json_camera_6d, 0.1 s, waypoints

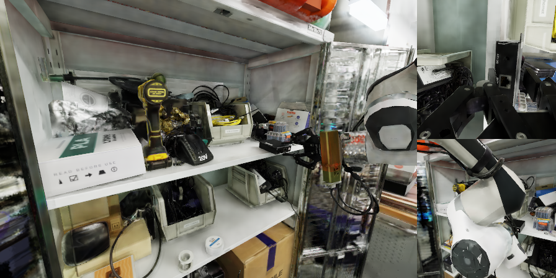R 276 34 600, -64 5 77, -13 -99 -4, 36. Camera 490, 1 -98 -21
{"arm": {"position": [0.276, 0.034, 0.600], "rotation": [-0.760, 0.129, -0.637, -0.134, -0.990, -0.040], "gripper": 0.036}}

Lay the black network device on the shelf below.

{"arm": {"position": [0.276, 0.035, 0.602], "rotation": [-0.762, 0.129, -0.635, -0.140, -0.990, -0.033], "gripper": 0.046}}
